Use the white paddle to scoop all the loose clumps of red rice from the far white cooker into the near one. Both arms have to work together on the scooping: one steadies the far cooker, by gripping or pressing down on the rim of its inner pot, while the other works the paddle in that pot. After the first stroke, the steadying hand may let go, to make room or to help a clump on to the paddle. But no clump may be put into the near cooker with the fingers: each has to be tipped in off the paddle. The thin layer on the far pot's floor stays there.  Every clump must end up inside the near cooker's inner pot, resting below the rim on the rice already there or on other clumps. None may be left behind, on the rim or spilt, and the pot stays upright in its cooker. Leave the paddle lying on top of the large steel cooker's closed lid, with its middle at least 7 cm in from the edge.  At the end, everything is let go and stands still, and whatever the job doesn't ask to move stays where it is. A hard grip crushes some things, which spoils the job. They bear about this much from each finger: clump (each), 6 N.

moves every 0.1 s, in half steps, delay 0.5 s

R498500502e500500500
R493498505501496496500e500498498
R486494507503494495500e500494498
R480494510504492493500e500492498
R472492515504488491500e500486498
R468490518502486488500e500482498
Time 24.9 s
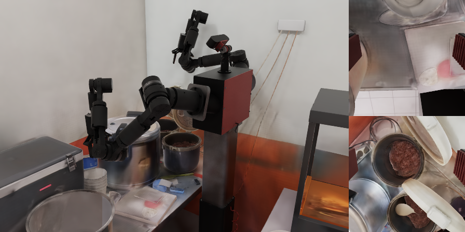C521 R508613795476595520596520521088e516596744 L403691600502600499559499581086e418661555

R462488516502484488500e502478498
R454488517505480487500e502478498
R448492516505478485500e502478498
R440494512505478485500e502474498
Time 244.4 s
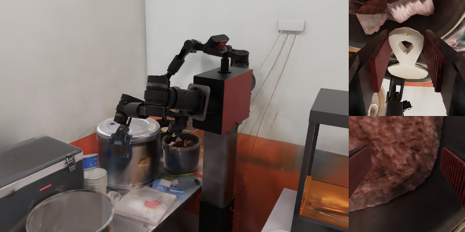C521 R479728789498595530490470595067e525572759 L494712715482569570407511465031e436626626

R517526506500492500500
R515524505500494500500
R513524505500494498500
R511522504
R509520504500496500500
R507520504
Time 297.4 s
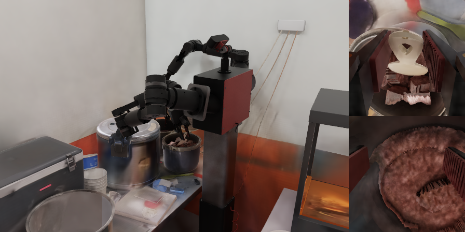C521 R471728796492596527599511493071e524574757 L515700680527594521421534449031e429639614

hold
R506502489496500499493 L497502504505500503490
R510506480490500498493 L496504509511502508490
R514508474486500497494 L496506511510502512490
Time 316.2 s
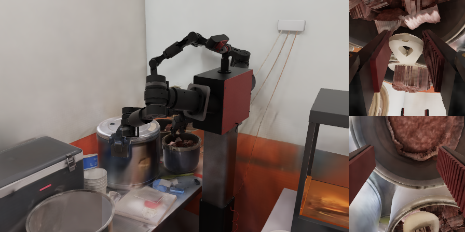C521 R469696770506600501595494532061e531560761 L501707709485575565408513464031e439641620

R499500506500498500500 L514502474493498494490
R499500506 L514502472493500494490
R497500505502498500500 L513500478495500497490
Re498502498 L506500489e496482509
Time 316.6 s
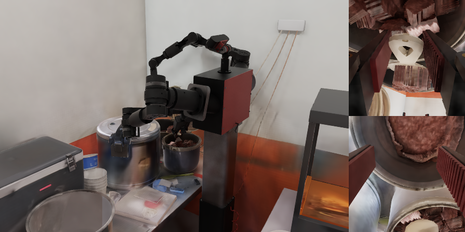C521 R469696771506600501594494533061e531561761 L503708704487577562408514463031e439641620

Re500500500 Le490468516
R500500502 L504500491496502497490
Re500502500 L504500491e494482507
R499500504 L507500485495500497490
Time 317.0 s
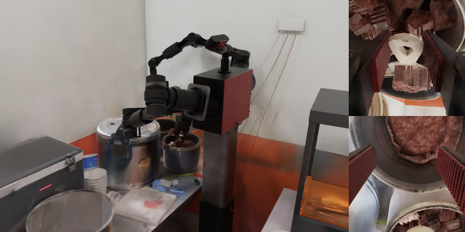C521 R469696772507600502594493534061e530562761 L506708698489581558409515462031e440641620

Re498502500 L504500491e500484510
R499500504500498500500 L507502485496500497490
R499500504e498504500 L506500491e498484508
R499500506 L509500486495500497490
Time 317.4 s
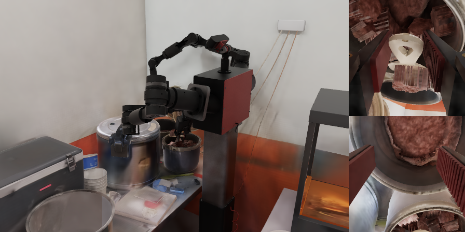C521 R469696773507600502593493535061e530562762 L508708697491582556409516462031e439638622

R499500504e498504500 L504500491e498482510
R499500504500498498500 L507500485495500497490
Re498504500 L504500489e498484508
R499500504 L509502486496498497490
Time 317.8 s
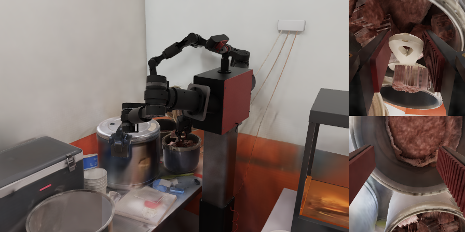C521 R468696773506600502593493536061e530562762 L510709694493584554409517462031e438635623

L506500489
R499500506500498500500 L510502484493500494490
R496500509 L515504479488500491490
R496500509502496500500 L517504477486500491490
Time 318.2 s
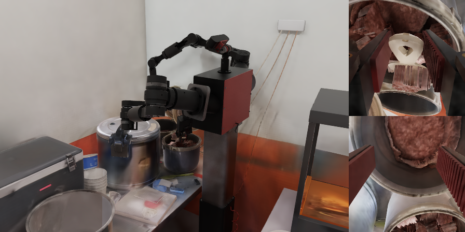C521 R468696775507600503593492536061e530563761 L511709691495586550409517461031e438633624

R498502510 L519502477486500491490
R497500514502496498500 L519502479479498485490
R494500519502494498500 L519500479471498482490
R494502521502494498500 L509494494470498479490
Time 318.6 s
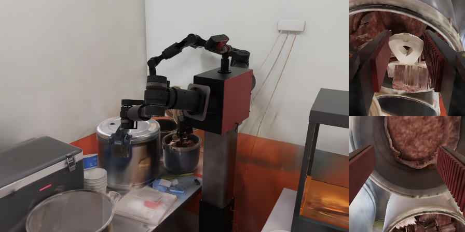C521 R468696775507600503592492537061e529563762 L513709688497588547410518460031e438632625

R494500519500496498500 L500490508472498480490e492492500
R494500519500494498500 L495488513477496485490
R494502521502494498500 L496490509482496488490
R494502519502496498500 L500486500491498494490
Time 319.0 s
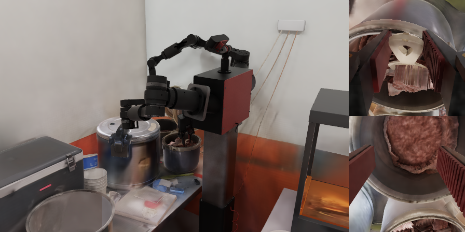C521 R467696778508600504591491540061e529564762 L517710683505594534412520458031e437631624

R494500519502494500500 L502484492
R495500515 L504482489
R498500510 L502484490
R498500508500498498500 L502484492
